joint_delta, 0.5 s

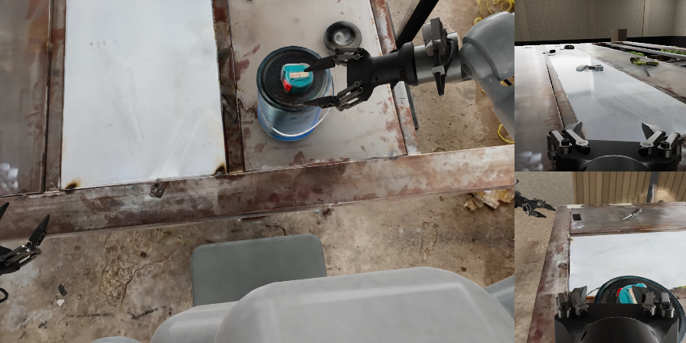R joints 29 14 -50 103 63 -26 -61, 459 -129 235, 17 84 -51, 99 -16 5, 69. L joints 92 -68 -102 -118 -23 31 77, 302 450 137, 89 -38 -26, -39 -92 -1, 89. Camera 117 9 848, 29 -3 -96, -11 -99 0

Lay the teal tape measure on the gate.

R557607439351473506414519
